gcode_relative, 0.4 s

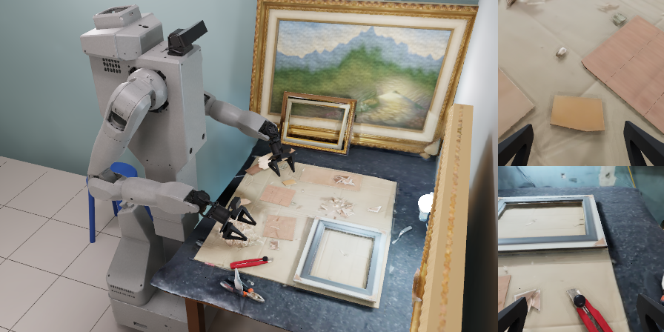R 454 -250 140, 94 -2 -35, -2 -100 -1, 89. L 444 289 44, 56 -52 -64, -69 -72 -2, 76. Camera 894 -1448 1301, -28 77 -56, 94 34 0

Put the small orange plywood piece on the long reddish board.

T2 G91 G1 X1.7 Y-3.6 Z-4.5 A0.0 B0.0 C0.0 S77.5
